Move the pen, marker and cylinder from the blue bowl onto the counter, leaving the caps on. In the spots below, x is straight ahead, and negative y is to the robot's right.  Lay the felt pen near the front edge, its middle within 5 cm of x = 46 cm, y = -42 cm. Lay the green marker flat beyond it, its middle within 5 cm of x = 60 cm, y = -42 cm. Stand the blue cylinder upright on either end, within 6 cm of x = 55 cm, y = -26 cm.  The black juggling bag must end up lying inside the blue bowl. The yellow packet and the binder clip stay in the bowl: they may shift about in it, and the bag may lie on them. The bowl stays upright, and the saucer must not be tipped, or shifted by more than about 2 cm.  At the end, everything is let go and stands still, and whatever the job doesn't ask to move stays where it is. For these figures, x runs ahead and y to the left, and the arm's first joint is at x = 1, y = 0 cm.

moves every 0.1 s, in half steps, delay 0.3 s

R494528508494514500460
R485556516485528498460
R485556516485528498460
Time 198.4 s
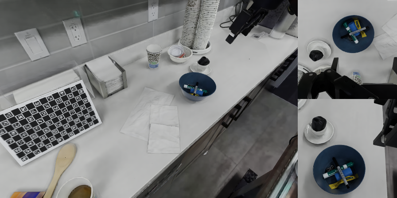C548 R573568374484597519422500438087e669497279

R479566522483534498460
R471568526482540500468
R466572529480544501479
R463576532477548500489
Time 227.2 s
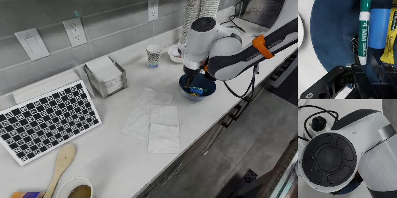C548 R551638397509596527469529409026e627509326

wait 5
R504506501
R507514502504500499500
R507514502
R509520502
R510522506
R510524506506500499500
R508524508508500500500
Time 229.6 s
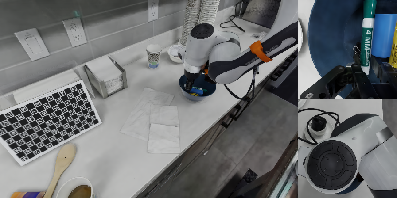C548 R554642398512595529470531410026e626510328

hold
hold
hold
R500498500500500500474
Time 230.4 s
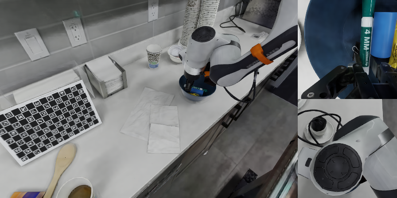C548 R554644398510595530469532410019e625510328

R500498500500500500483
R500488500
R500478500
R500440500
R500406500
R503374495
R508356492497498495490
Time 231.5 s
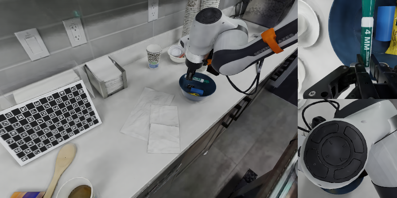C548 R552626399508594533467534412016e630505322

R511506487490498494490
R510506489490498494490
R506502492493498496490
R501500496
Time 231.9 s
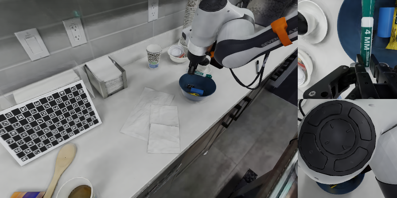C548 R552620399509594534468535412016e633503318

hold
R497498503
R497498503
R497498503
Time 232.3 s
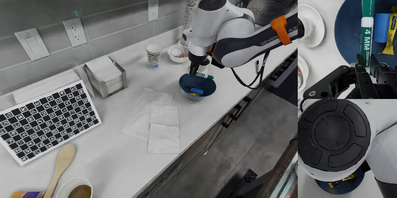C548 R554621398511595530469532410016e633503319

hold
hold
hold
hold
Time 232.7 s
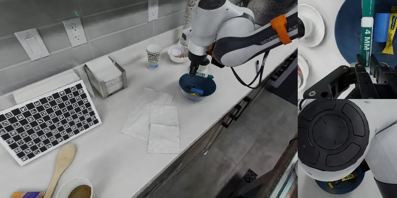C548 R554621398511595530470532410016e633503319

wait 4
R522494521499500502490
R543490541496500501490
R549488546
R559488555497498503490
R562488557497498503490
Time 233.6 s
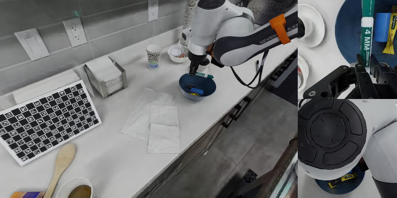C548 R554621398511595530469532410016e633503319

R565486560495498505490
R567488564495498505490
R568488565496498507490
R566490566498498507490
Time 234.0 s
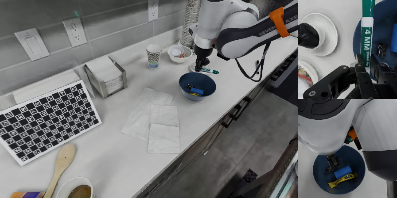C548 R563621407512596526469528409016e636503321

R566492566498498507490
R564494566498496507490
R562496567498496507490
R561498569498498507490
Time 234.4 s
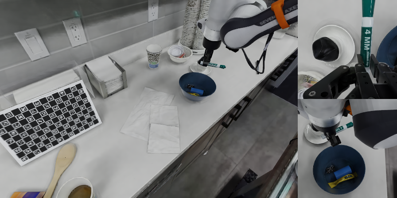C548 R574620417511597521468524408016e638503323

R562502573498498507490
R560504574497498505490
R560504576
R562504575497498505490
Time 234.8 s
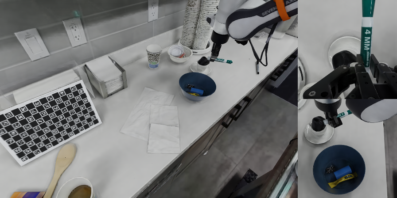C548 R584619425510598519468521407016e641503325

R562502573497498503490
R566502574495498503490
R568502574494500501490
R566502572494500501490
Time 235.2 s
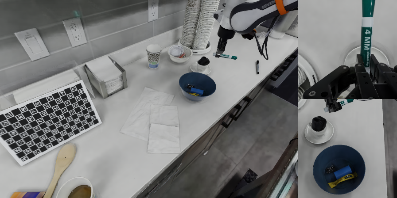C548 R595619436507598516468517407016e643505330

R566502574494500501490
R566502574494498501490
R566502574494498501490
R568502576494500501490
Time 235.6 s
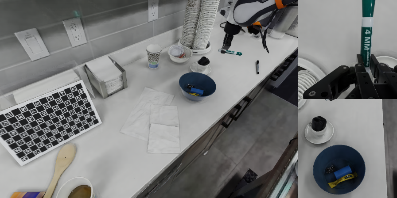C548 R606619446506599513468514406016e644508336

R568502576494500501490
R568502576494500501490
R568510576494500500490
R569516578494500500490
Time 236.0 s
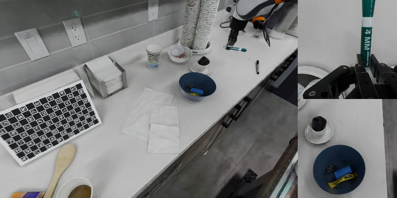C548 R614619454505599510468511406016e646511341

R565522577494500500490
R562536573494500501490
R557548570494500501490
R548568560494500501490
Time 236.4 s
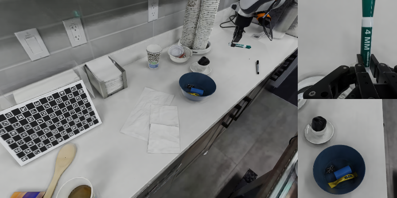C548 R625620464504600506468507405016e648516348

R537576550494500500490
R527576543
R519562534498500499490
R513550528
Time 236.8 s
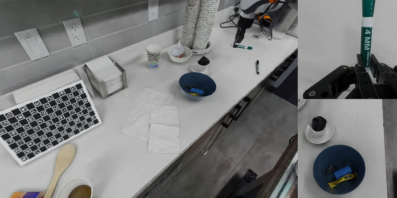C548 R634627472502600501468502405016e650526357

R512538522500500500490
R511530518
R510520516
R510518514
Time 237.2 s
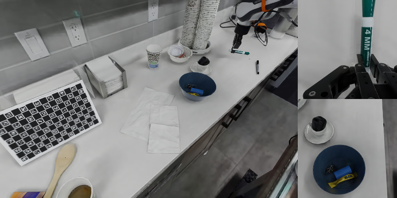C548 R636638475502600498468499405016e651534363

R509516512
R509518512
R510518514
R508518515
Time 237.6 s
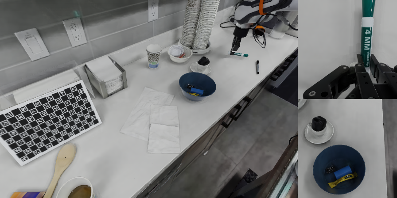C548 R637642476502600497468498405016e651536364

R508516516
R508510516
R507506519
R507504519506500499521
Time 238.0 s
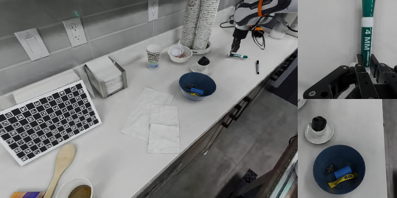C548 R637644475502600496468497405016e651538365

R507502519506500499521
R508502516506500499521
R508502515506500499512
R507502511
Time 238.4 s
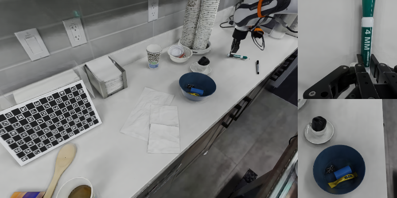C548 R637645476502600496468497405021e651538365

R503502505
hold
hold
hold
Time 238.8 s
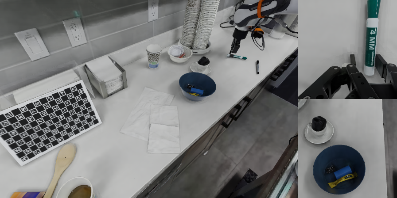C548 R638645478502600498468499405038e651539366

R498466499
R497434497
R488396484497500495500
R479368464491500490500
R466374447490502486500
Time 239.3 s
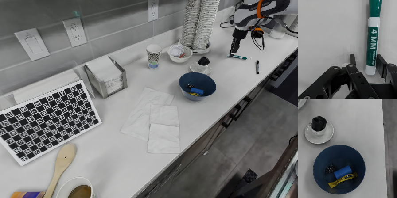C548 R638644479502600500468500405038e650538365

R459392436490504484500
R455426427492506484500
R455454419491506482500
R457472412491506482500
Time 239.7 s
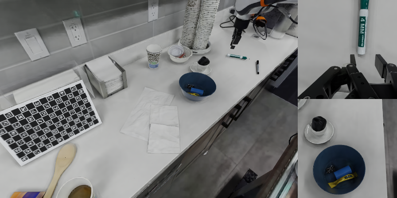C548 R632628477504600499470500405038e648533362

R456482408491508482500
R455486404491508482500
R455486404493508481500
R455486404493506479500
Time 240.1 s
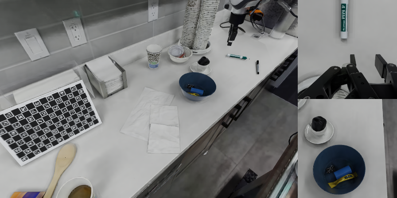C548 R622621470509600497471500404038e644528358

R455486404493506479500
R458486405493506481500
R456486408495508481500
R459486409495508481500
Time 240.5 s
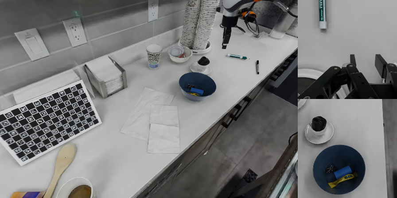C548 R611621460514599494470499405038e639524353

R457486410495508481500
R455486410495506481500
R455486412495506481500
R456486414495506481500
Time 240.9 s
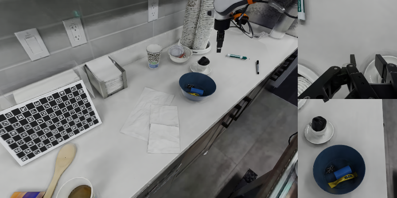C548 R600621450520598492469498405038e634522350

R456484414497506480500
R456484416497506480500
R457484418497506480500
R455484420497506480500
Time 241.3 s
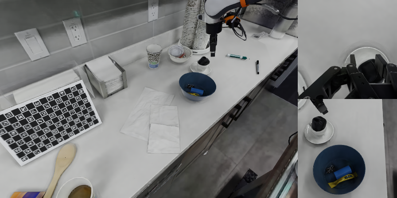C548 R589621439525596489469497405038e630522347

R454484423497506480500
R453484427499506480500
R450484432499506480500
R449488435499506480500
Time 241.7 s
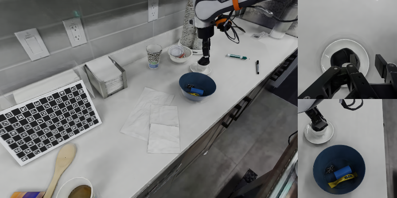C548 R579621428531594487468497405038e625522344

R448490439499506480500
R446492441499506480500
R444492442499506480500
R445492444499506480500
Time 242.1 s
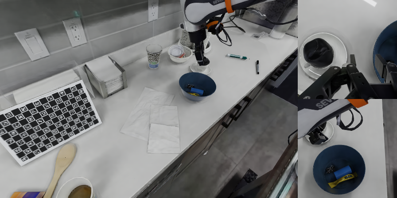C548 R570620418535592485468496405038e621522342

R444494442499506480500
R445494444501506481500
R450496447501506481500
R466494463502506483500
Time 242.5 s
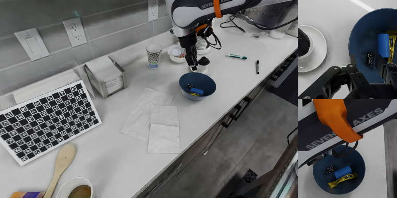C548 R558620407541589482468496405038e614527340

R482504469500508485500
R496512476501508487500
R505516478501508487500
R509514477501508487500
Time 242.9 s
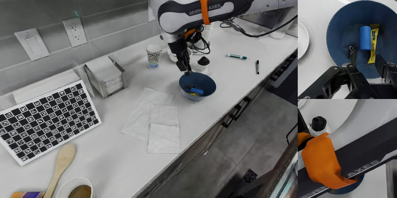C548 R550621399545587482468497405038e608532339

R509506479501506489500
R512502483501506489500
R517500485503506489500
R519502487503506489500
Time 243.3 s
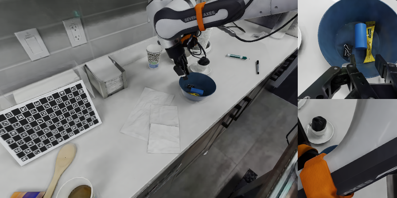C548 R548625396548586480467497406038e606535339

R523504486503506489500
R526506487501506489500
R524502488504506491500
R522498490504506491500
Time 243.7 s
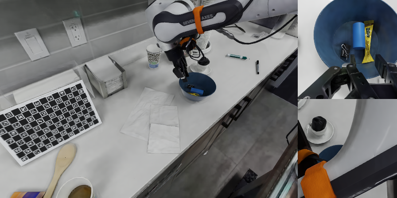C548 R548627394549585480467497406038e605536339

R519494493504504493500
R517492494504504493500
R517492496504504493500
R517492496504504493500
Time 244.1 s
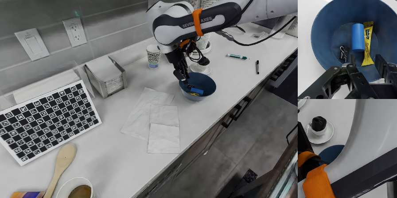C548 R549629393550584479467496406038e605536339

R516490496504504493500
R513490495
R511490495
R508490498
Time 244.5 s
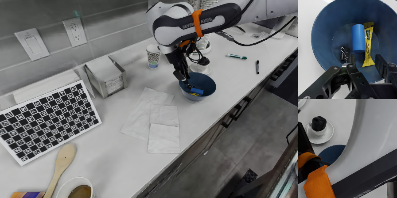C548 R549629393551584480466498406038e605536339

R506492499
R504496499
hold
hold
